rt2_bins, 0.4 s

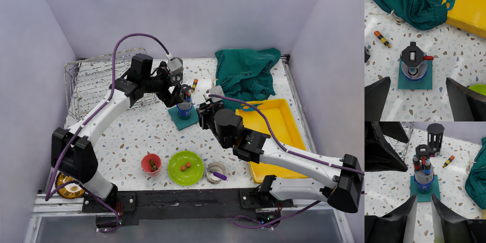R 268 -52 263, 91 37 -21, 38 -93 0, 21. L 361 34 234, 38 -78 -50, -89 -45 4, 81. Camera -178 23 961, 49 -1 -87, -3 -100 0

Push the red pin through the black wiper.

0 128 128 129 129 127 128 191 133 128 125 127 129 127 12
